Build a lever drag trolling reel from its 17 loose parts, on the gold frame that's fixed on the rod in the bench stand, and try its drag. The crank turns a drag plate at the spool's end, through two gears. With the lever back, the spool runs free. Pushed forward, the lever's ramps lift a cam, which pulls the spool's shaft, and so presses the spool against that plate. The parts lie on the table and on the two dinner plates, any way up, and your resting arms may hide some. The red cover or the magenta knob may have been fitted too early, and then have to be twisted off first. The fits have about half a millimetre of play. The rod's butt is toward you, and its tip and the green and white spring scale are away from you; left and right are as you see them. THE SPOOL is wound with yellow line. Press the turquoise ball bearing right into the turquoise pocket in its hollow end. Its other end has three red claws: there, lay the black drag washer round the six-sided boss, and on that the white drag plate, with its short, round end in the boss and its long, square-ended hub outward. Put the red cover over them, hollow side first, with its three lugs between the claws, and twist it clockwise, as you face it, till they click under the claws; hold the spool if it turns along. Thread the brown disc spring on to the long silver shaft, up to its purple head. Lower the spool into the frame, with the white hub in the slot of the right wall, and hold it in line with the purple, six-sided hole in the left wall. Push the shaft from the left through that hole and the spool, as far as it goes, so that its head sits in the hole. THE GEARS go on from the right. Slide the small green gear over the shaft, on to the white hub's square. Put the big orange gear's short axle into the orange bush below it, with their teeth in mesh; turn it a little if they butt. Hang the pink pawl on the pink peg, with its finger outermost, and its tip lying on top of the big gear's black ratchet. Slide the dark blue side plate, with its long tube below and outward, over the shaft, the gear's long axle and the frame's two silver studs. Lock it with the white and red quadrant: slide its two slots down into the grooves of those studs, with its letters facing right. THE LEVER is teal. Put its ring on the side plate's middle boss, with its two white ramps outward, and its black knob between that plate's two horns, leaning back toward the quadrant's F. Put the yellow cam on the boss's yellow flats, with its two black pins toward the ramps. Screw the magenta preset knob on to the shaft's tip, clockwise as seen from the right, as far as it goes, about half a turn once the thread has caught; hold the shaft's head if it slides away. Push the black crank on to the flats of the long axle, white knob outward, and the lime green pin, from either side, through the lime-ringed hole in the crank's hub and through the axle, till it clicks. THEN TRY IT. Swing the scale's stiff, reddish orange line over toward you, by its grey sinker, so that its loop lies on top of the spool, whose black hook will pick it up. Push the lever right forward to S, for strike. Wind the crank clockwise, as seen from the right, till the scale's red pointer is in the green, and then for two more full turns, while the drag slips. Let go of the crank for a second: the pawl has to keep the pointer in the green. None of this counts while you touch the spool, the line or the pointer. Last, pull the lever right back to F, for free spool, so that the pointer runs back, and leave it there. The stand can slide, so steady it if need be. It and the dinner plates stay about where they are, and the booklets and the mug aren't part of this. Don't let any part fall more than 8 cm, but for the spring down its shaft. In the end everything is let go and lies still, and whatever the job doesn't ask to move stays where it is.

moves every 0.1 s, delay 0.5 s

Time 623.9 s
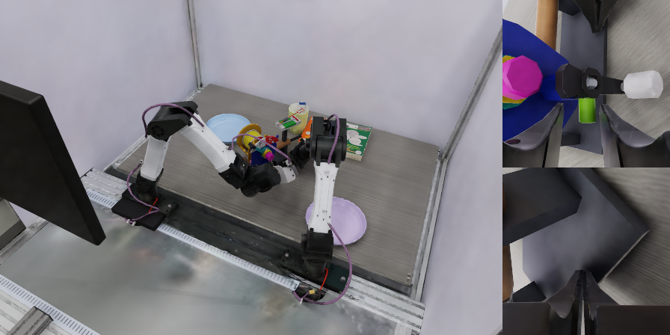C544 R529754518448566554556574464000 L521736483550529581536579449025

R500502500 L502498500
hold
hold
hold
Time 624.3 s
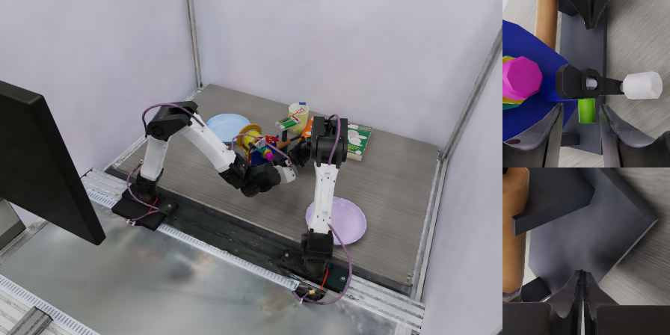C544 R529752517448566555557574465000 L522735483551529581536578449025

hold
R506497488498500500500 L488501493499499503500
R514493475496500500500 L477502485497498505500
R519481472495503499500 L468496476492500506500
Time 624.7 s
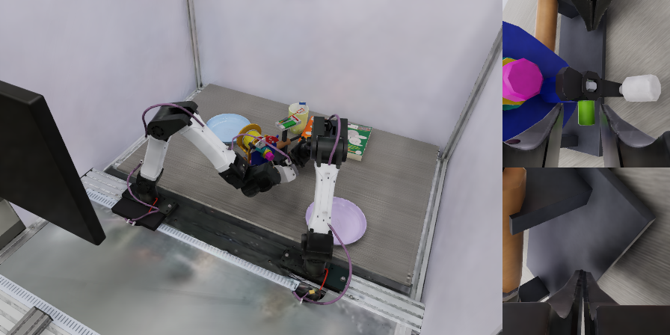C544 R530752517448566555557574465000 L522735483551529581538577449025

R521465476497504498500 L463487471488501505500
R515453490499505497500 L462477480483499502500
R511452496499506496500 L461475488478498500500
R508455502497507495500 L461481497475497502494
R508454509497509495500 L459488501474498504494
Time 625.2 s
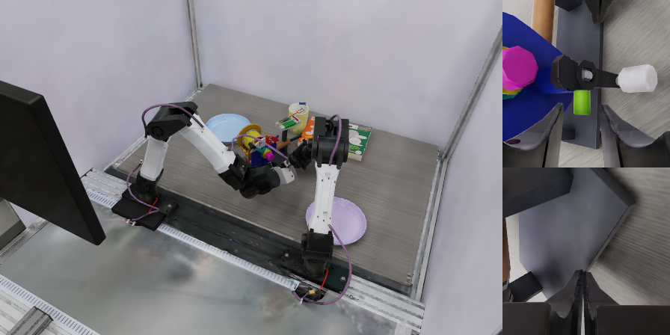C544 R533753512450568553557572461000 L518738479549532581535578448025

R507451513497511494523 L458493505474498507495
R504449513497512494523 L457497506474499508500
R500449514496512494521 L457500507474501509500
R497450514496513494500 L456502508474502509500
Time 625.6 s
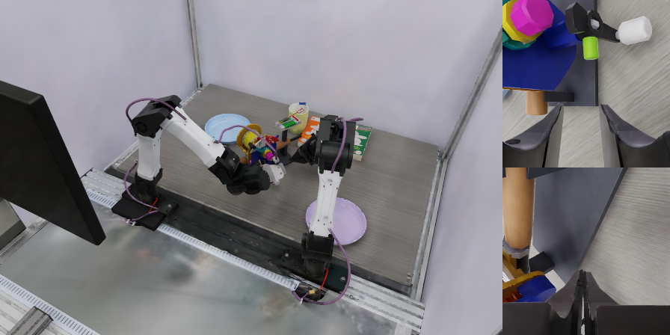C544 R538740509455570556557571458000 L509729473551543575538567436024

R494452517497512495500 L458504508474502510500
R492455518499511495500 L461504507475503510500
R493465514499509496500 L469507502480505510500
R490469516499509496500 L470505503480506509500
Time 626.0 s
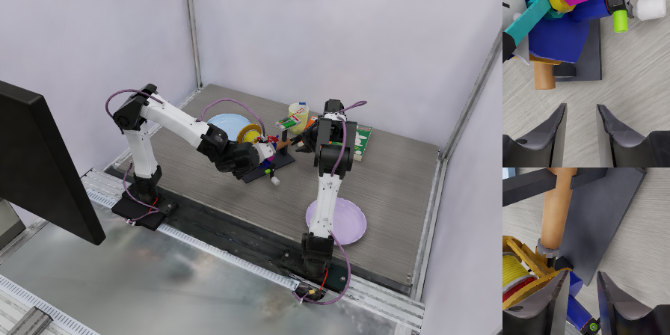C544 R541726514464572559558567453023 L501722476549558565542549424019

R488473518497510496500 L471501504479507508500
R489480518497509497500 L475500504482507506500
R491496518497507498500 L476495506480507505500
R495514515496506499500 L478491507478508503500
